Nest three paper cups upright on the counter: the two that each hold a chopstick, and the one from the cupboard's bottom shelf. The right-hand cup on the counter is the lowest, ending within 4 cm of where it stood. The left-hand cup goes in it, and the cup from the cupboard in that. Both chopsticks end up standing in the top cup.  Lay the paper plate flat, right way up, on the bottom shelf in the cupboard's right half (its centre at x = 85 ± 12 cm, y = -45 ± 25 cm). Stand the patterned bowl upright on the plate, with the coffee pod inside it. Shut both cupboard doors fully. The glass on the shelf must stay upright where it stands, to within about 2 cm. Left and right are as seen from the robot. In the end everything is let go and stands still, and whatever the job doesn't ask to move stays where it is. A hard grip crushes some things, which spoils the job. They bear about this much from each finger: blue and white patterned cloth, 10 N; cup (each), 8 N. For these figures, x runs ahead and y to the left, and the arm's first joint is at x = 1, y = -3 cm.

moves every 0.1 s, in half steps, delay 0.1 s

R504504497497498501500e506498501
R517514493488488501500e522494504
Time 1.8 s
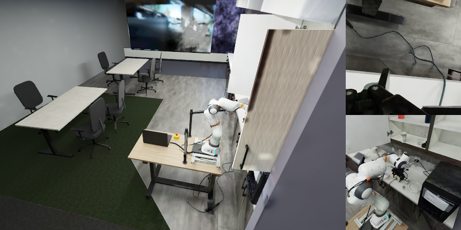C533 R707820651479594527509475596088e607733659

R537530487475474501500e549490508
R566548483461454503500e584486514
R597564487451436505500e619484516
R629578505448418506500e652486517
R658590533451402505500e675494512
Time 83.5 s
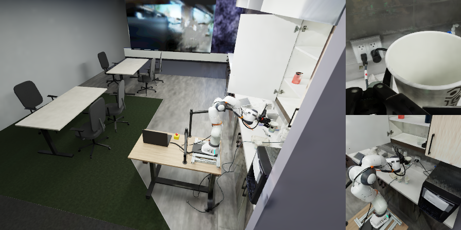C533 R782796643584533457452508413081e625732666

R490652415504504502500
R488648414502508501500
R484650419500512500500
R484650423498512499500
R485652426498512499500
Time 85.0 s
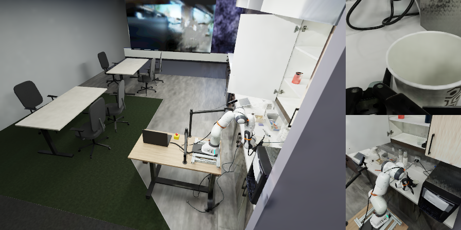C533 R774882605575536444438510423081e676751637

R511572487
R509554491
R507544490495502497500
R504526491495502497500
R503514490494502499500
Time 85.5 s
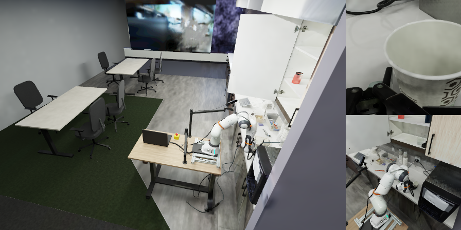C533 R775896604574537444437511423081e685761632

R503502490494502499500
R503496490492500498500
R500494491492500498500
R500496491492500498500
R497498492494500499500
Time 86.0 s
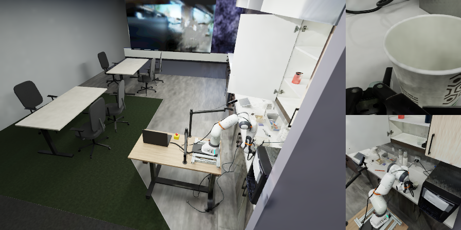C533 R776897604574536444437511423081e686763631

R497500496
hold
hold
hold
hold
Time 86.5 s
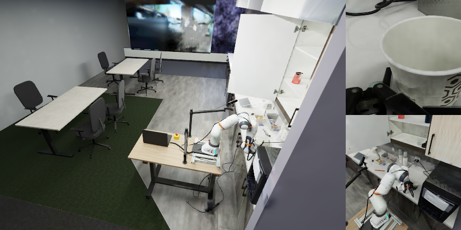C533 R776897603575534443437510423081e687763632

hold
hold
hold
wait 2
R498498499500502500507
R498498499500502500507
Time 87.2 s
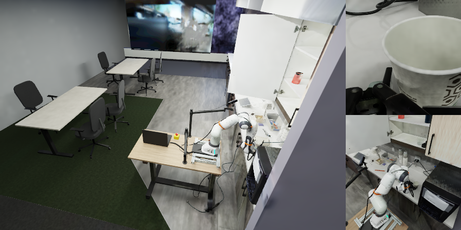C533 R776897603575534443437509423081e687763632

R498498499500502500507
hold
hold
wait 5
R476500517
R456500536
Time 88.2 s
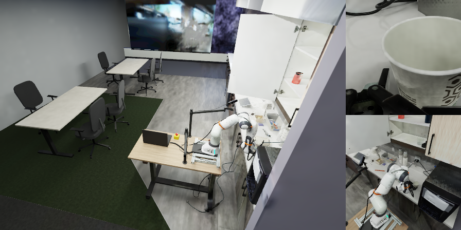C533 R776897603574534443437509423088e687763632

R433500554
R422496564
R418482571499496502500
R418468576
R446424587494482508500
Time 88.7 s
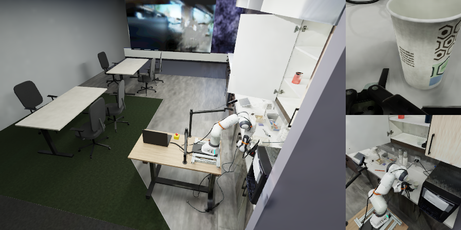C533 R765900612573535442436507423088e686762635

R471386595489470514500e408390580
R505360605480458519500
R523348613476452522500
R538356623474450521500
R548372630474450521500
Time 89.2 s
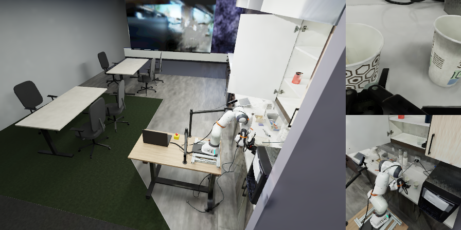C533 R764885631580538454454492412088e676749645

R548398626476454517500
R547420619480460514500
R547440601485466513500
R546454589488472512500
R535468557494482508500
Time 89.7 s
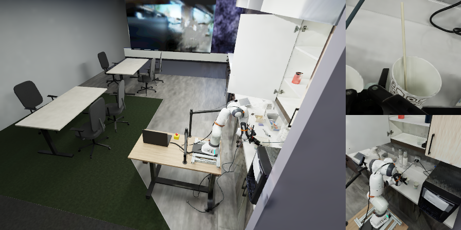C533 R772868653587541471481475405088e663740654

R523480531497490505500
R512486512
R506490505
R506490505
R506490505
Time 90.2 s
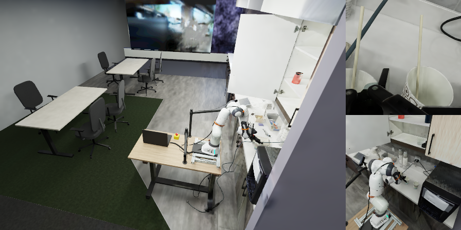C533 R775866658587542475486472405088e662739655

R507490504
R506490501
R504492497
R500496496
hold
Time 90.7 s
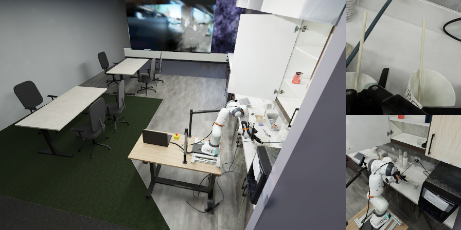C533 R776865659587543476487472405088e662739655

hold
hold
hold
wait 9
R523506494500500500460
R548510488500500500460
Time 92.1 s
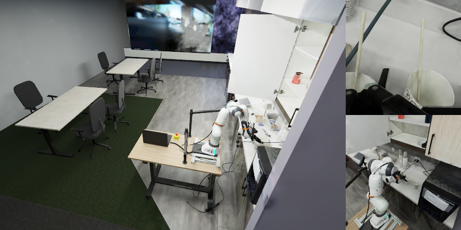C533 R776865658587543476487472405088e662739655

R573512482500500500460
R596520482502500501467
R602534483504498502482
R604544484504498502492
R596552485
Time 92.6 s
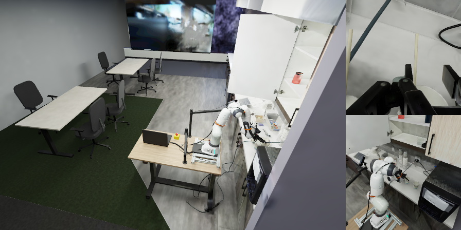C533 R785863655587541474485472405040e666741653

R588554488503496504500
R581552489503494504500
R579550489501494503500
R562540492502494501500
R545532495502494501500
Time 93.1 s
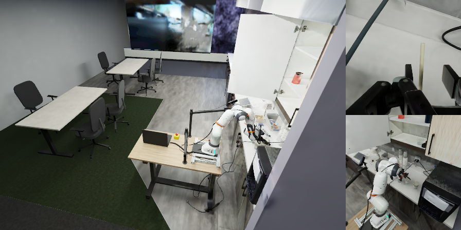C533 R797868652587542473484472405040e676748650

R531526500502492501500
R524520501502492501500
R520516501502494501500
R521514499502494501500
R519516498502496501460
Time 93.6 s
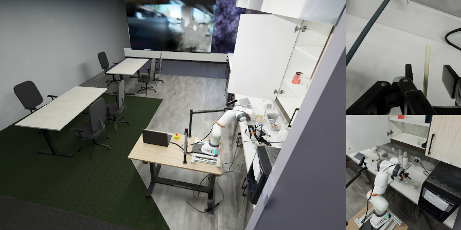C533 R799870652587542474486472405040e678750649

R514514498502498501460
R509512500503500499461
R503506504503500499476
R499498506503500499490
R496496505503500499495
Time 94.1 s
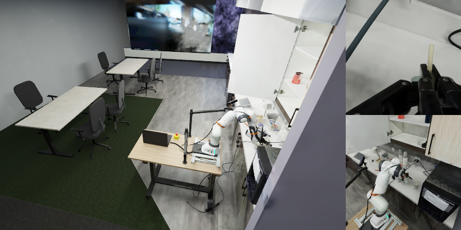C533 R802872651587543475487472405005e681752647

R496496505503500499495
R495496502501500498495
R494496499
R495498497
R495498497
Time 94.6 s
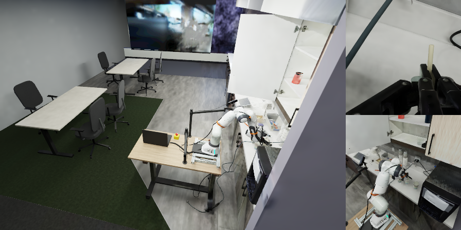C533 R802872652587543476487473405005e681752647

R494498499
R494468499
R494436499
R494398499
R492366498
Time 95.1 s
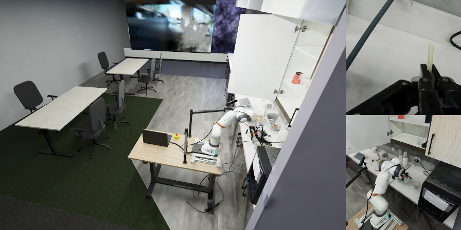C533 R802870652588542477488473404005e679751648

R489346495
R487340494
R474344476499510497495
R464350460504514493495
R442370423512526484495
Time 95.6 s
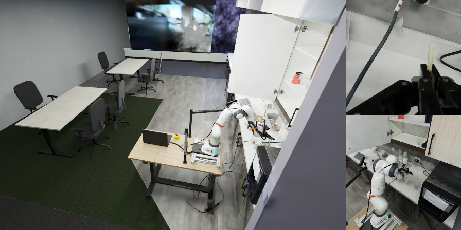C533 R803845651588541477487476404005e667742651

R425386394519534476495
R409402371527542468495
R403410361528544460495
R400428358527544453495
R399444360525542448495
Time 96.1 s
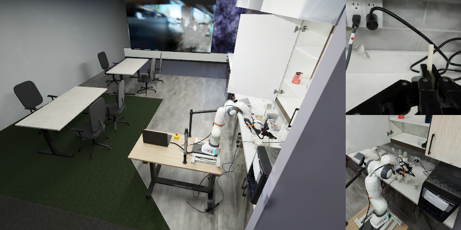C533 R793828631588531464464494407005e652735653

R399474360525540445495
R403498361523538444495
R406518365521536443495
R411532368518536444495
R430558388516528454495
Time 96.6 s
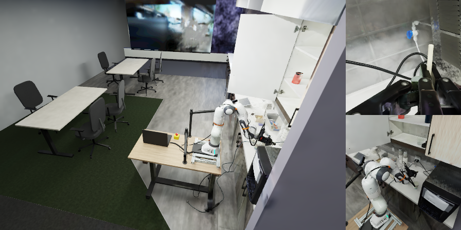C533 R776827604583508445444525421005e647734653

R449584408511522463495
R475606441506514478495
R494618466503508488495
R506620483500504496495
R512614488e603568439
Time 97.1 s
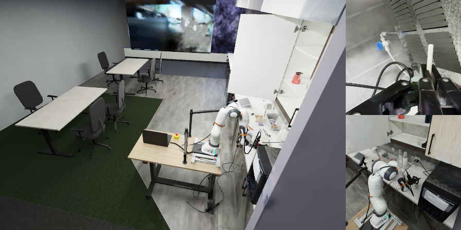C533 R765843591577498436442541429005e659739645

R517594488e589564450
R520578487
R517564484
R514554485
R512536484
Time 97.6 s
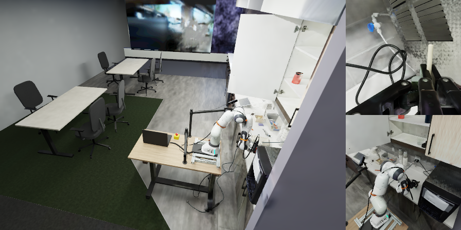C533 R766860591577498436443542430005e673748637

R510520485
R510506485496504500495
R508498484496504500495
R507496486496504500495
R505496485496504500495
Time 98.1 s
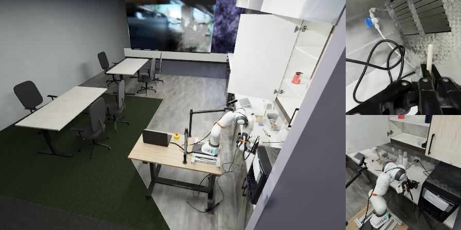C533 R767863591577498436443542430005e676751635

R504498487
R501502489
R499504493
R499504497
hold
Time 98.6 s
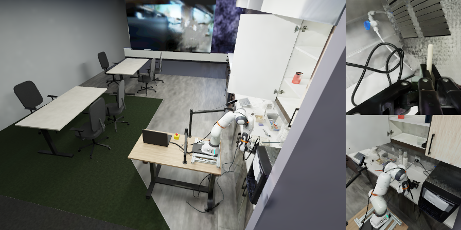C533 R767863589576497435442542430005e676752635

hold
hold
hold
hold
R499498502500500500540
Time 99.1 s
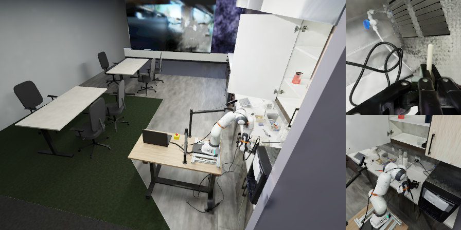C533 R767863589576497435442541430005e677752635

R499498502500500500540
R499498502500500500540
R497498501500500500540
R497498501500500500540
R498498499500500500531
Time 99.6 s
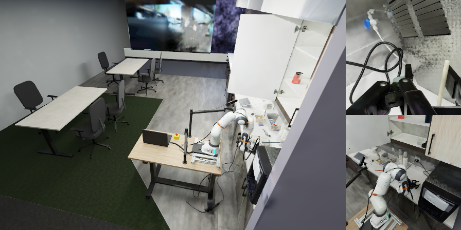C533 R768863590576497435442541430046e677752635

R498498499500500500518
R498498499500500500506
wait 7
R477496520
R456496536
R435494560
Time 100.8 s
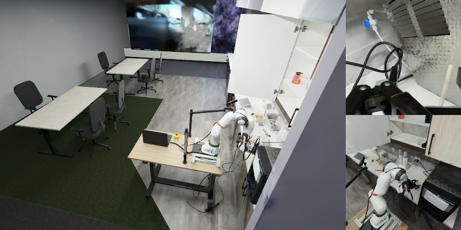C533 R767864590576497435441541430070e677752636

R420492577
R439486606498498513500
R463482626497496525500e451446574
R498474646494492539500
R524474656492490549500
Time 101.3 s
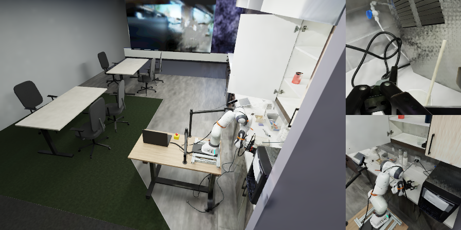C533 R758866605575502434437534430070e676749642

R534472659491486551518
R536474654492482549518
R536480649492478547517
R533486647493474546506
R532488649496468545500
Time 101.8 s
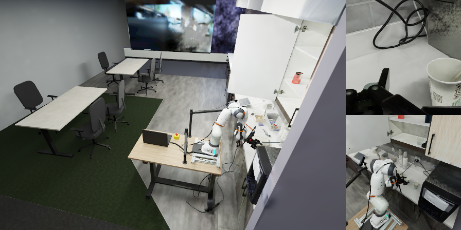C533 R763864635577522440437509423088e666741655

R531488651497464543500
R529486650499460542500
R529482650500456540500
R528480638500456536500
R525478626502458532500
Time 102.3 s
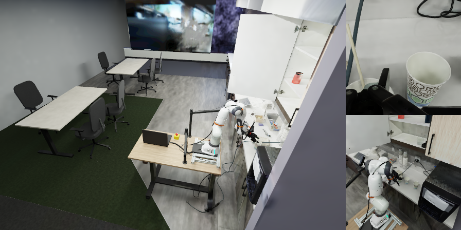C533 R768864664580544459458493410088e659738659

R522480604503462526500
R519482589502468523500
R515486556502478514500
R509488531500488509500
R507490512500494504500
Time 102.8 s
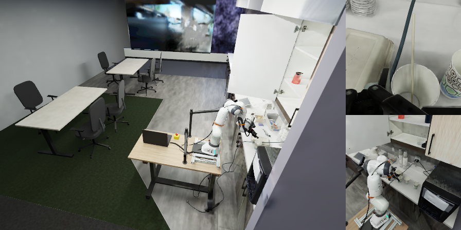C533 R771862682579557476478489403088e657737660

R504494506
R505494504
R505492504
R505492503
R504494500
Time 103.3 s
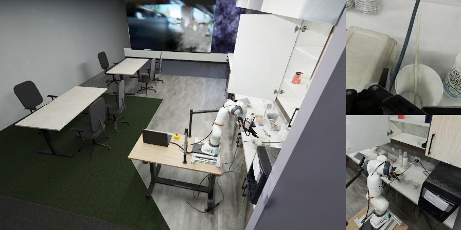C533 R772862683579558477480489403088e657737660

R502496496
R498498495
R498498495
hold
hold
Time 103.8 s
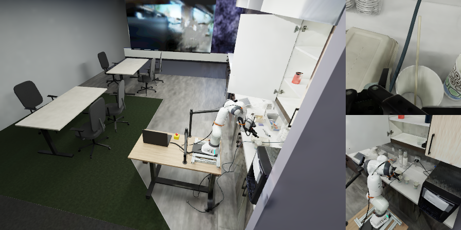C533 R772861683578558478480489403088e657737660

hold
hold
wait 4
R521510493500500500460
R546520487500500500460
R573528482500500500460
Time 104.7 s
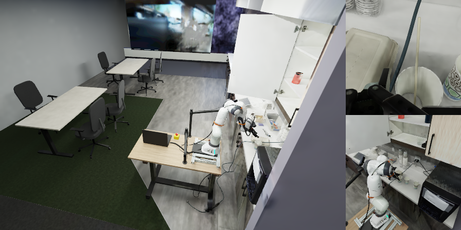C533 R773860683578558478480489403081e658737660

R596540480500498500467
R604556484502498501482
R605568487501496503493
R597576489
R588576492
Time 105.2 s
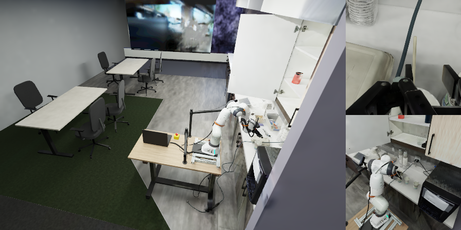C533 R784862679578557476479489403040e665741657

R581572493
R577568493
R560556496
R544546497
R531536500
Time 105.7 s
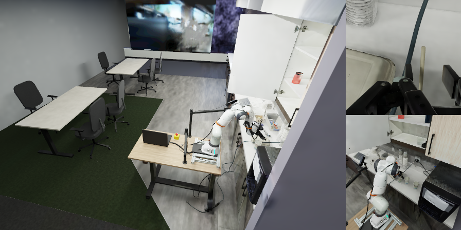C533 R794868677578559477479490403040e675747653

R524530501
R520528501
R520528501
R516528499499498497460
R513524500501500498460
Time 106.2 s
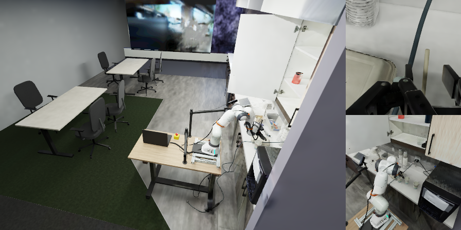C533 R796870677578558478481489402040e678749653

R508518502501502498461
R505506504503502499476
R500496504504502497490
R496494505503500499495
R494494504501500498495
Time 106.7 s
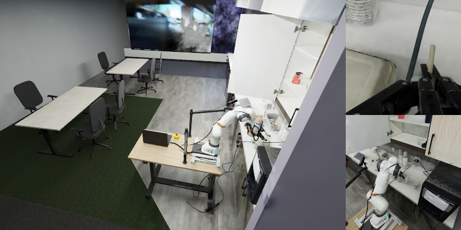C533 R798873677578558478481489403005e681752652

R493494501500500500495
R494494499
R495494497
R494494495
R494494495
R493464496
R495432497
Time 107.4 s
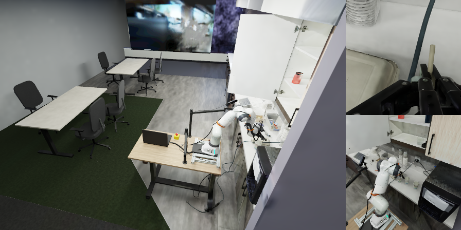C533 R798873677579558478481489402005e680751652

R492396498
R488370497
R486358493
R480356490
R470368461491504500495
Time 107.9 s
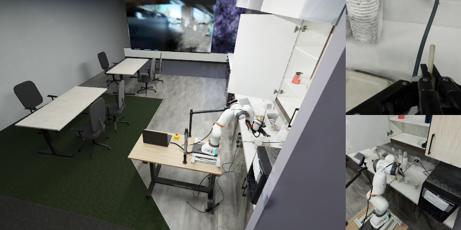C533 R800855678580556479480491402005e672745654

R463378435486508497495
R451406391478514494495
R442428363473518491495
R438444340469524487495
R437450333465524485495
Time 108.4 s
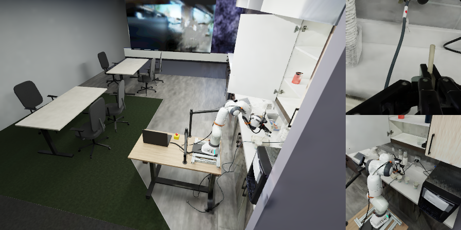C533 R796834664581549468473484405005e657737656

R441462333463526480495
R445472335460526476495
R449494335458526473495
R455516338456526472495
R464550364460522476495
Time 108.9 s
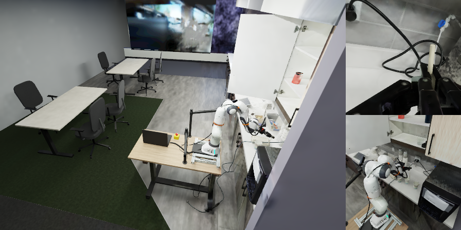C533 R788827632580525445453468418005e651735656

R477584388467518482495
R494618435480512490495
R506638465490506497495
R513640486
R516632494e607570450
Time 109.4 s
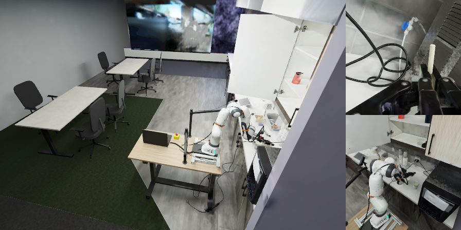C533 R781841615575505435441461429005e663740651

R519610498e591566455
R519596498
R518582495
R516574494
R514554494
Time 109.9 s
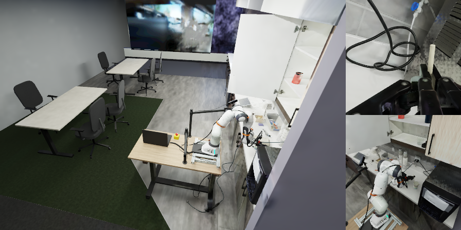C533 R782857615576505435442460429005e676749646

R512538493
R512526493
R510518494
R507516495
R504514495
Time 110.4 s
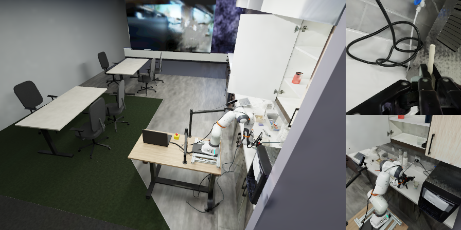C533 R783862615576505435441461429005e680752644

R501510498
R500504500
hold
R501496503
R499496502
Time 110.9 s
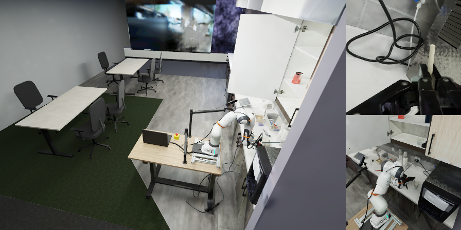C533 R784864614575506434441461429005e681754643

R498496499
R498496499
R498496499
R498496499500500500540
R498496499500500500540
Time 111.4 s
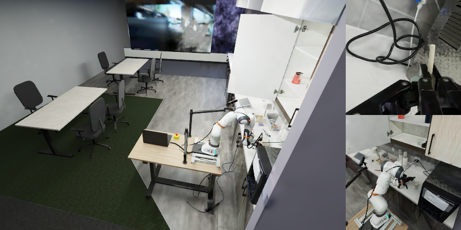C533 R784864615575506434442460430005e681754643

R498496499500500500540
R498496499500500500540
R498496499500500500540
R498496499500500500530
R498496499500500500518
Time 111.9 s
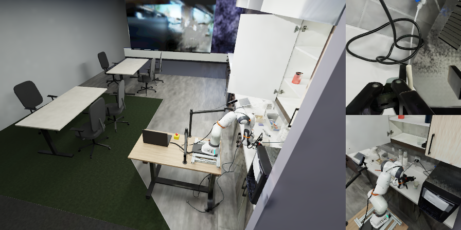C533 R784864615575506434442460430058e681754643

R498496499500500500506
hold
hold
hold
hold
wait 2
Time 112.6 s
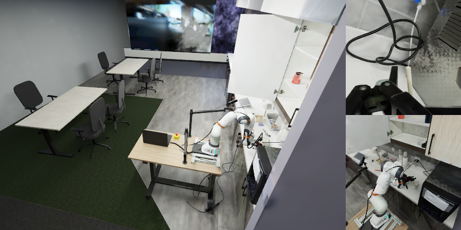C533 R784863614575506434441460430070e681753643

hold
R472498520
R451494541
R425492566
R408486584503500499500
R410500612513492495500
R418514631522486491500
